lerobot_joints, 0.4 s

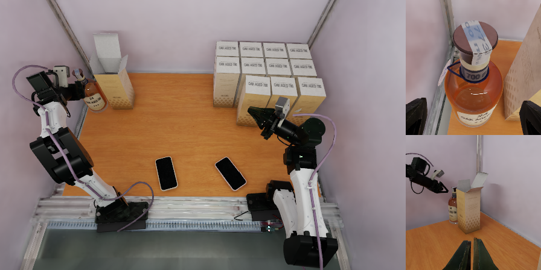R joints -9 35 33 13 -63 11, 219 -191 360, 59 80 9, 80 -60 -1, 3. L joints 28 100 81 -14 25 14, 479 482 237, 86 -1 -51, -1 -100 1, 70. Camera -183 14 945, 48 -5 -87, -8 -100 2
{"right_j1.pos": -9.3, "right_j2.pos": 34.6, "right_j3.pos": 33.1, "right_j4.pos": 13.2, "right_j5.pos": -62.7, "right_j6.pos": 10.9, "right_grip.pos": 3, "left_j1.pos": 28.5, "left_j2.pos": 100.5, "left_j3.pos": 80.8, "left_j4.pos": -13.8, "left_j5.pos": 24.8, "left_j6.pos": 14.5, "left_grip.pos": 76}

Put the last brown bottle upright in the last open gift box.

{"right_j1.pos": -9.3, "right_j2.pos": 34.6, "right_j3.pos": 33.1, "right_j4.pos": 13.2, "right_j5.pos": -62.7, "right_j6.pos": 10.9, "right_grip.pos": 3, "left_j1.pos": 25.5, "left_j2.pos": 110.1, "left_j3.pos": 86.9, "left_j4.pos": -9.6, "left_j5.pos": 22.3, "left_j6.pos": 12.7, "left_grip.pos": 76}
